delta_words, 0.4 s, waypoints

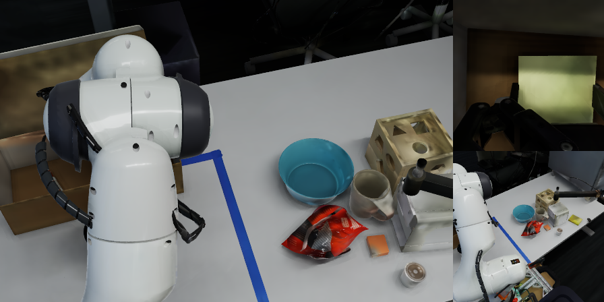R -214 1115 794, 6 97 -22, -94 -2 -34, 76. Camera 1129, 0 79 62, 100 0 0

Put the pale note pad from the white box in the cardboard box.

R left 1 down 1 away 7 tipaway 1 tipright 1 open 13
